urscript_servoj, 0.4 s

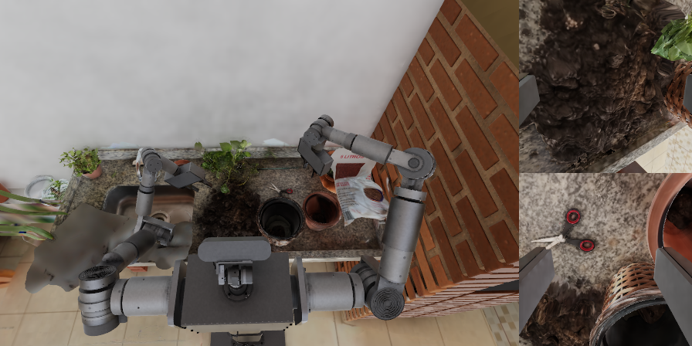R joints 38 79 -36 -78 -47 -76 -72, 505 -285 436, 1 1 -100, -85 -52 -1, 49. L joints -130 -94 109 -106 -50 121 -51, 491 181 334, -1 -56 -83, -4 -83 56, 73. Camera -145 -36 1433, 54 -3 -84, -3 -100 2
servoj([0.6626, 1.3813, -0.6271, -1.3601, -0.8117, -1.3196, -1.2571]) # right
rq_move(100) # right
servoj([-2.2688, -1.6443, 1.9001, -1.8481, -0.8689, 2.1152, -0.8979]) # left
rq_move(24) # left

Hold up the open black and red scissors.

rq_move(101) # right
servoj([-2.2921, -1.6696, 1.9289, -1.8445, -0.8630, 2.1114, -1.0304]) # left
rq_move(22) # left
